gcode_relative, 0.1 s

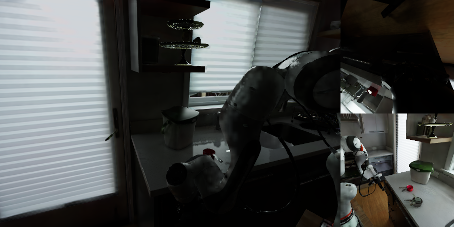R 442 168 -77, 17 -49 -86, 43 82 -38, 0. Camera 54 616 537, 76 -59 -29, -61 -80 2

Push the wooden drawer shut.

G91 G1 X8.2 Y-2.3 Z-0.2 A0.0 B0.0 C0.2 S0.0
